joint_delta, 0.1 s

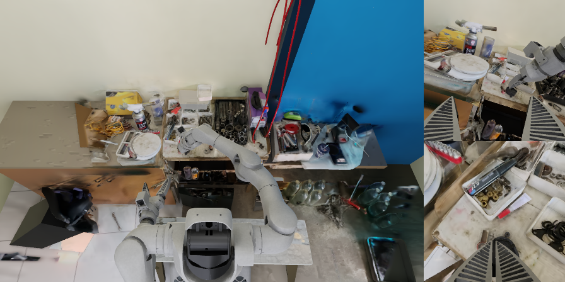R joints 18 3 -79 -51 94 -55 -32, 608 168 47, 36 26 -90, 57 -82 -1, 1. L joints 126 -18 -9 -163 -16 24 -14, 332 264 186, 92 0 -39, 13 -94 30, 119. Camera -146 -9 1354, 52 0 -85, 0 -100 0

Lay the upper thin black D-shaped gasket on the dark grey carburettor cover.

R498502494505493505506499
